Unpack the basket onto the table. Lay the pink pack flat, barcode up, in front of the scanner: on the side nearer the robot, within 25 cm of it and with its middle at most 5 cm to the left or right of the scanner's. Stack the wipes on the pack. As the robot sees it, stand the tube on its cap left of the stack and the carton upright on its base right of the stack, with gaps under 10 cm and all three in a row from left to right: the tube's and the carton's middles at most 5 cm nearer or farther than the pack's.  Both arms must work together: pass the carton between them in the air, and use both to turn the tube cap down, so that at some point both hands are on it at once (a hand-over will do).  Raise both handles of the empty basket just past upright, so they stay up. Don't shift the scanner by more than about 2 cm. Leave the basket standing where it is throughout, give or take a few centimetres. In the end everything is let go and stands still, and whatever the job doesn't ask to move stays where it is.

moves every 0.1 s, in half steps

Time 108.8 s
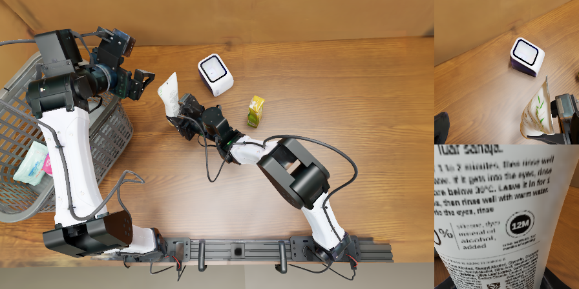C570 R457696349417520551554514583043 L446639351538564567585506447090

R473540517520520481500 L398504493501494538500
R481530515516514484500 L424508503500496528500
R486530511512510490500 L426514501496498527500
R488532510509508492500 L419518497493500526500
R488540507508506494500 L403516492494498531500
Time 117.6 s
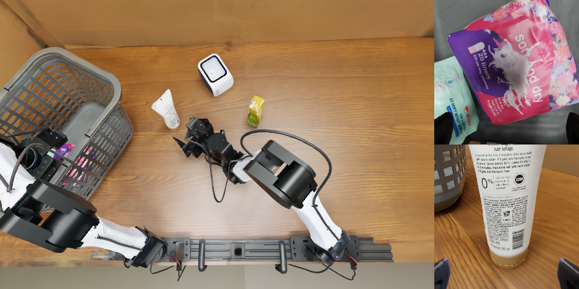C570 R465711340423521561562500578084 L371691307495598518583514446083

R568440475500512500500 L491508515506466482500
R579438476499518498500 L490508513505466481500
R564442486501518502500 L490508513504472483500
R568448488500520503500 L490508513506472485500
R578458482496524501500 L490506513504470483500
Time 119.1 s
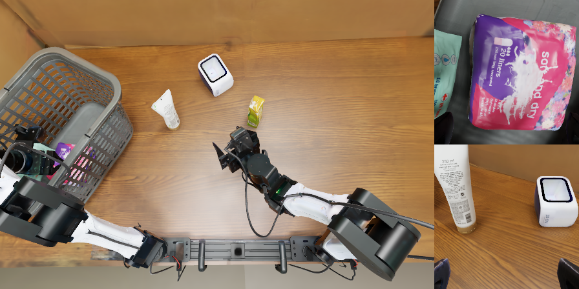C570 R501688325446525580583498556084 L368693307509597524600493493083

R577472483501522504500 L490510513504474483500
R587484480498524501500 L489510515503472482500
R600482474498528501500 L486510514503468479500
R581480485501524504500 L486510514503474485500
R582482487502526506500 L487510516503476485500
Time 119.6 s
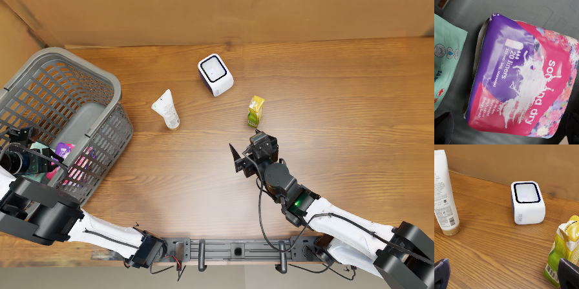C570 R514682320455523586589498547084 L367693307513595527598485509083

R591492482500528503500 L487510516503478485500
R602490476500530503500 L486512514503476485500
R583488484503526503500 L487512513501482486500
R583490484503526503500 L489516512503484487500
R590500480501528502500 L489520515503484487500
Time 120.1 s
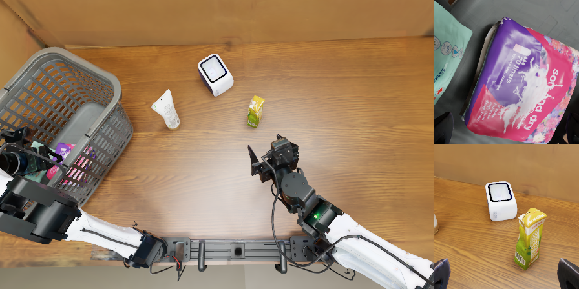C570 R528678316467523592594498535084 L366694308515594529596479519083

R603496477503532503500 L489524512503484487500
R581496485504526505500 L490524510501486489500
R581500485504528505500 L492532512501490492500
R587506480503530503500 L492542512502494493500
R599510475501534502500 L499556508501496492500
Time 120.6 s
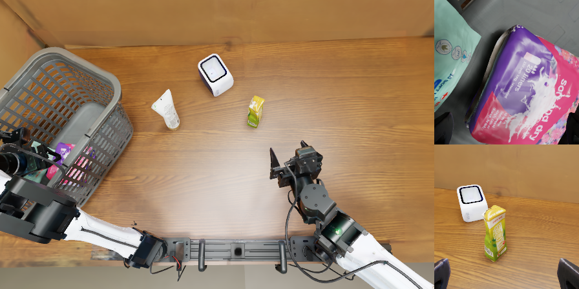C570 R543674311481519596598498520084 L363696309514594532595478524083

R578502482504528505500 L505556503498496488500
R549504493503520503500 L508558501497496487500
R527518498498512501500 L505556503498498488500
R520522499497508500500 L507558502498498488500
R517522499496506501500 L507560502498498488500
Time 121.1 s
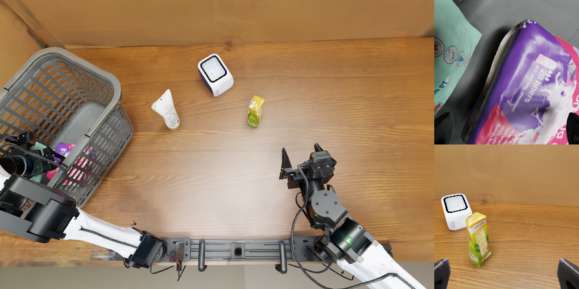C570 R549672309488516598599500513084 L364703309515594532594477524083

R517522499496506501500 L507548502497498490500
R514522499497506500500 L507538502497498490500
R510516500 L509532508497488490495
R507510499 L514530514495478488495
R504502499 L521526516493470488490
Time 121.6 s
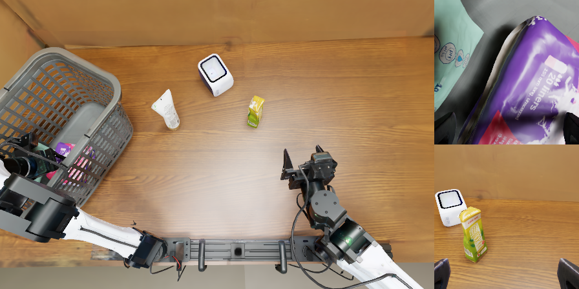C570 R551674309490517598599500510084 L364706309515593533592475530077

L524520519491466489490
L522516521490464490493
L523518522487464490500
L524518519485464491500
L522518518485464491500
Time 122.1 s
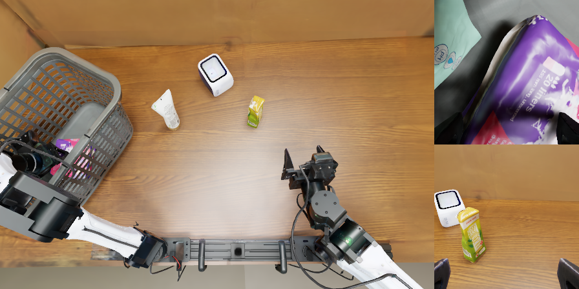C570 R552674309491517598600500509084 L367706313512593534582472549068

L521516513485464491500
L520516512487464490500
L520516509488464492500
L519516510488464492500
L520516509486464493500
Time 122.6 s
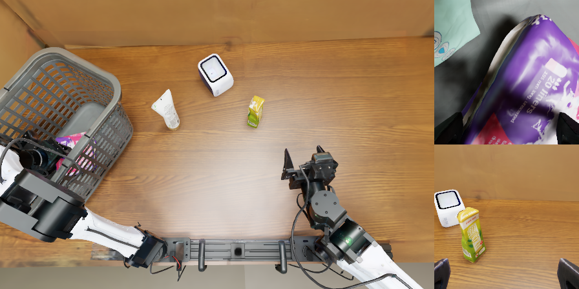C570 R552674309491517598600500509084 L369706315508594533569471566068

L520516512486464493500
L522516511485464491500
L520516509485464491500
L519516510488464492500
L519516510488464492500
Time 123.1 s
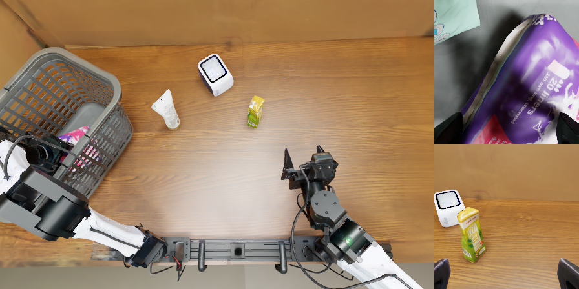C570 R552674309491517598600500509084 L371706318506595531552471580068

L522516511488464492500
L523516512488462492500
L523516512491462492500
L526516512490462490500
L526516512490464490500
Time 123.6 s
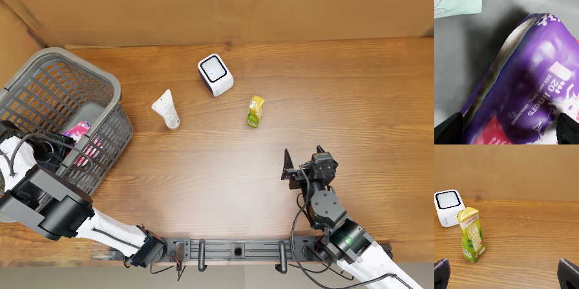C570 R552674309491517598600500509084 L374706320504595530532470590068

L526518512490464490500
L526518512490464490500
L526518512490462490500
L526518512490462490500
L527518511490462490500
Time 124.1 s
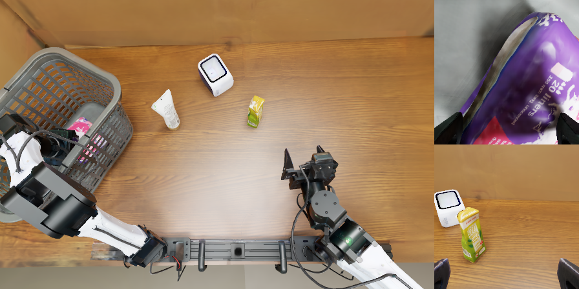C570 R552674309491517598600500509084 L378706323502596529511471595068

L521518506489472493500
L517518502491482495500
L512504495492490496513
L511488491492496499513
L510474490492498499506
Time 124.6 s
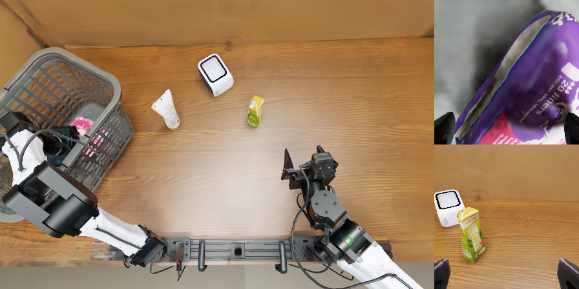C570 R552674309491517598600500509084 L380706323503596527501473596080

L504460492
L496462501
L487456513506512511520
L487454516512524511520
L490458516512526511509
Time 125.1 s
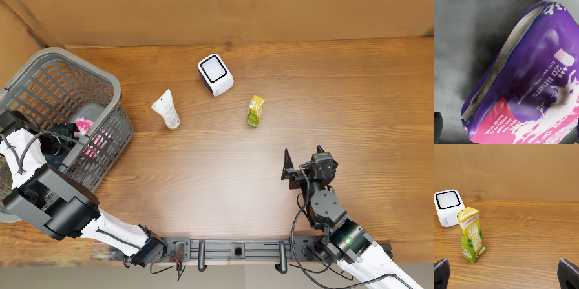C570 R552674309491517598600500509084 L381702322505597526506474596100

L492460519512530511500
L491460518513530510500
L491460518513532510500
L490460519515534509500
L488460520518536509500
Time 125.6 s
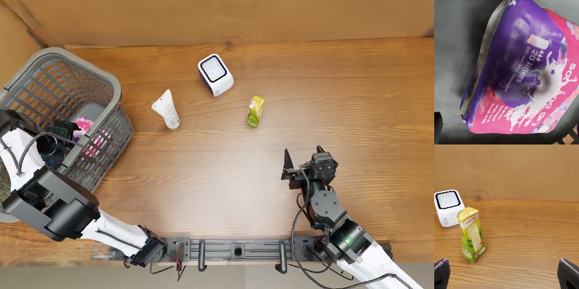C570 R552674309491517598600500509084 L381698323507595530523469592100

L489462522518534509500
L491472518514524507500
L494478515508516506500
L493482514505510503500
L492482512505506503500
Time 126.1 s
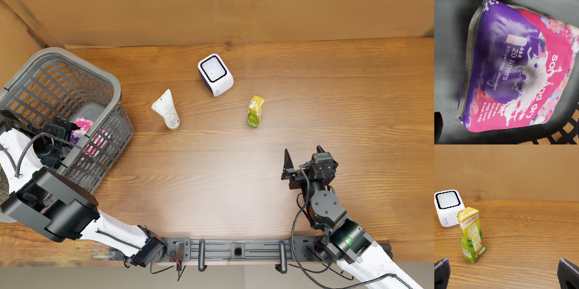C570 R552674309491517598600500509084 L381696324509594533534465588100

L492484512505504503500
L492486509
L494488508
L495494504
hold
